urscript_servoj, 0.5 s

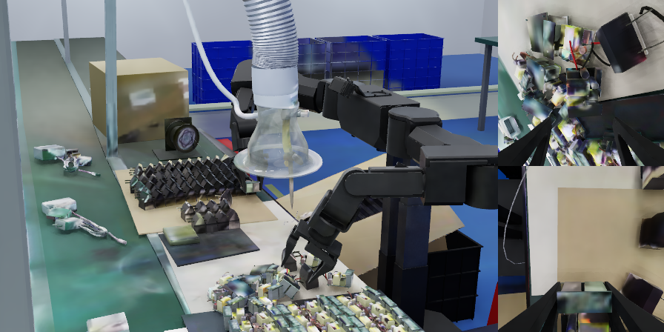R joints -95 60 110 -124 -76 25 51, 292 -164 53, 0 40 -92, 100 0 0, 44. L joints 91 -85 -94 106 -13 -58 14, 378 421 66, 42 -25 -87, -76 42 -49, 63. Camera 902 1748 728, -29 -91 -29, -95 30 0
servoj([-1.6663, 1.0411, 1.9259, -2.1561, -1.3312, 0.4333, 0.8828]) # right
rq_move(142) # right
servoj([1.5945, -1.4757, -1.6352, 1.8543, -0.2189, -1.0064, 0.2483]) # left
rq_move(94) # left

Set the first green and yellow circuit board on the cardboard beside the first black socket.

servoj([-1.5829, 0.9920, 1.9426, -2.1084, -1.2455, 0.4251, 0.8339]) # right
rq_move(180) # right
rq_move(89) # left
